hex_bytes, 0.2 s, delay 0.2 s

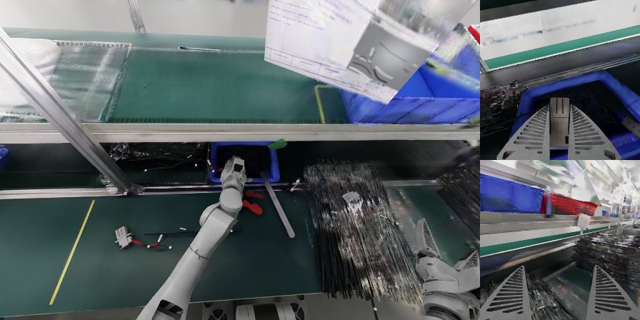R 641 537 135, 66 14 74, 75 0 -67, 119. L 22 712 505, 7 47 88, 97 16 -16, 34. Camera 830, 5 81 59, 100 -6 0

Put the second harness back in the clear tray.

8008008008008008000267F273D8777E680C803FFF
